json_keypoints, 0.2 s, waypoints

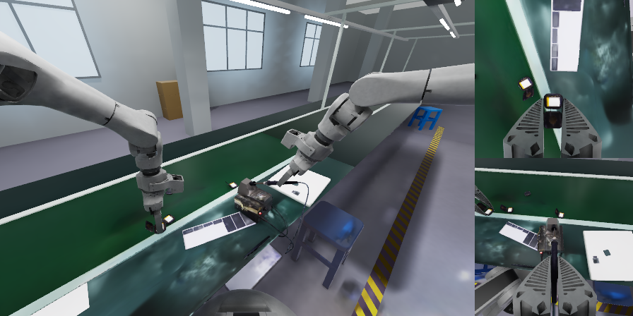R 422 -143 214, 30 32 -90, 74 -68 0, 14. L 329 324 86, -5 10 -99, -91 -41 1, 46. Base. Camera -116 30 634, 87 0 -50, 0 -100 0
{"right": {"points": [386.2, -181.2, 321.7, 409.1, -131.1, 213.7, 434.2, -154.2, 213.8]}, "left": {"points": [335.8, 312.2, 205.5, 299.4, 310.3, 86.5, 359.5, 337.5, 85.9]}, "base": [0.0, 0.0, 0.000]}

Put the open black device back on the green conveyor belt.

{"right": {"points": [386.2, -181.2, 321.7, 411.0, -133.0, 213.7, 432.2, -152.5, 213.7]}, "left": {"points": [342.8, 321.5, 207.4, 309.5, 320.2, 88.0, 365.5, 345.7, 88.0]}}
